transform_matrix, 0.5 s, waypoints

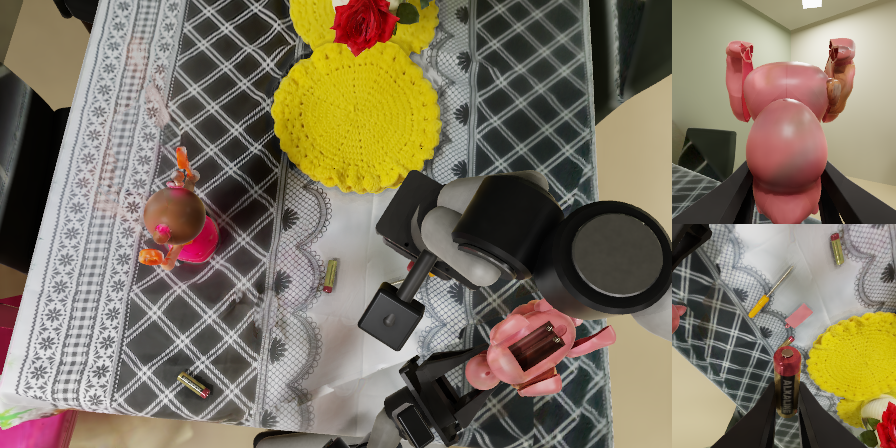R 478 -43 286, 10 -10 -99, 63 78 -1, 13. L 352 -121 170, 38 -80 47, -90 -44 0, 36. Base. Camera 359 96 804, 28 -8 -96, -12 -99 5
right matrix: -0.774 0.625 0.104 0.478 0.617 0.780 -0.099 -0.043 -0.143 -0.012 -0.990 0.286; gripper: 0.013
left matrix: -0.206 -0.900 0.385 0.352 0.419 -0.436 -0.796 -0.121 0.884 -0.003 0.467 0.170; gripper: 0.036
base: 0.000 0.000 0.000

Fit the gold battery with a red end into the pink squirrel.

right matrix: -0.476 0.873 -0.102 0.379 0.851 0.428 -0.304 -0.150 -0.222 -0.232 -0.947 0.309; gripper: 0.000
left matrix: -0.205 -0.900 0.385 0.352 0.417 -0.437 -0.797 -0.121 0.885 -0.003 0.465 0.170; gripper: 0.000
base: 0.000 0.000 -0.001
